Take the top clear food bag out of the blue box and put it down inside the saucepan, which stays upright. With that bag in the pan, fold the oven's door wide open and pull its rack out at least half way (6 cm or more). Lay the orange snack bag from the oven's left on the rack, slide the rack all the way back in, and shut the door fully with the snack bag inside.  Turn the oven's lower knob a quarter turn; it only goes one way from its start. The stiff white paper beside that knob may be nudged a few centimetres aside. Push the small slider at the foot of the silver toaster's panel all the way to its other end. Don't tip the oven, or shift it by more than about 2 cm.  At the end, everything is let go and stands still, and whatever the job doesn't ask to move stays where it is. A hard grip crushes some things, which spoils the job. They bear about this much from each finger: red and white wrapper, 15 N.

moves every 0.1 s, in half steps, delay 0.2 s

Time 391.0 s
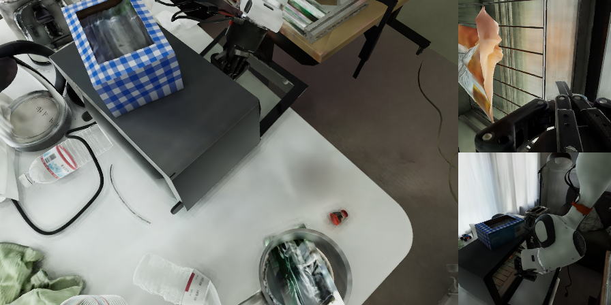C563 R489633355453575452552567553000e524493447

R507484533
R504486528
R500488525
R497490522
R496492520
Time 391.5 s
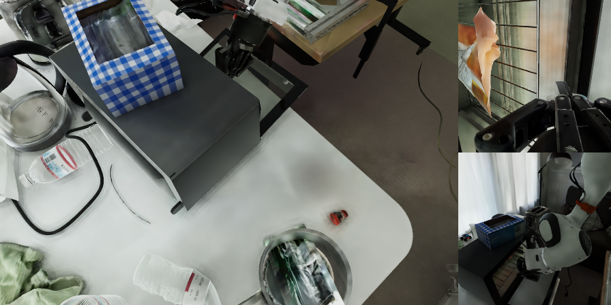C563 R491632357454574452552567553000e525492450

R496492518
R496492518
R497492516
R496492512
R496494508
R495498504
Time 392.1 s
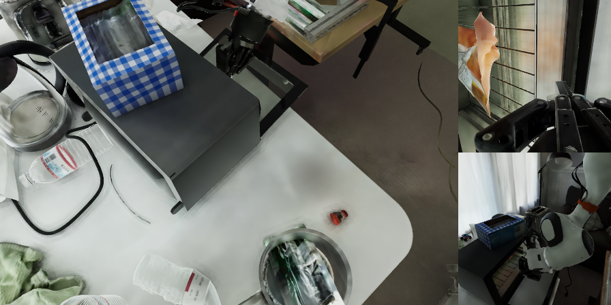C563 R491631359453574452551567553000e525491451

R494500502
R494502500
R496504499
R497504499
R499504498
